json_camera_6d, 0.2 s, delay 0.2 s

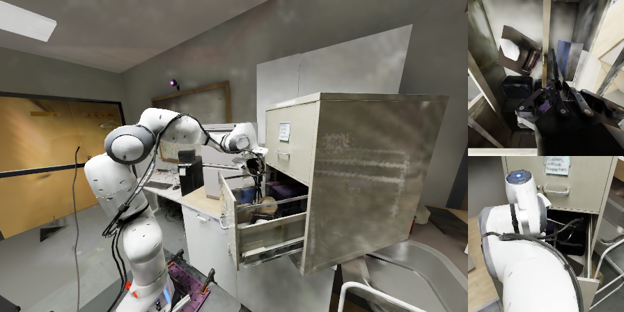R 135 157 786, 26 92 29, -28 -22 94, 21. Camera 686, -4 -97 -23
{"arm": {"position": [0.135, 0.157, 0.786], "rotation": [-0.926, 0.322, -0.200, -0.278, -0.219, 0.935], "gripper": 0.021}}

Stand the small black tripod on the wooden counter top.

{"arm": {"position": [0.120, 0.060, 0.759], "rotation": [-0.929, 0.313, -0.197, -0.271, -0.215, 0.938], "gripper": 0.000}}
